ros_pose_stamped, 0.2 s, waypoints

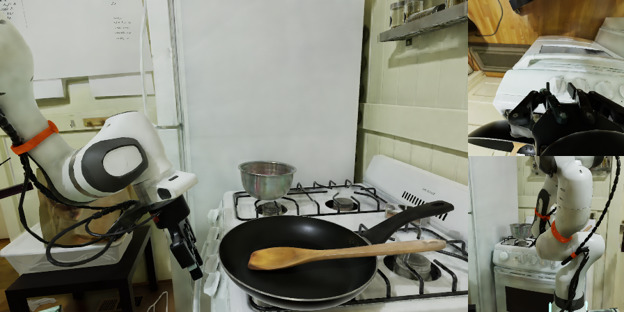R 385 24 -18, 30 -18 -94, 32 95 -8, 45. Camera 245 -503 336, 40 89 -21, 91 -42 -4
pose: {position: {x: 0.3854, y: 0.0236, z: -0.0183}, orientation: {x: 0.151, y: 0.972, z: -0.068, w: 0.165}}
gripper: {position: 0.0448}

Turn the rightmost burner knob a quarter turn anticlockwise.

pose: {position: {x: 0.3895, y: 0.0255, z: -0.0179}, orientation: {x: 0.152, y: 0.972, z: -0.067, w: 0.165}}
gripper: {position: 0.0439}
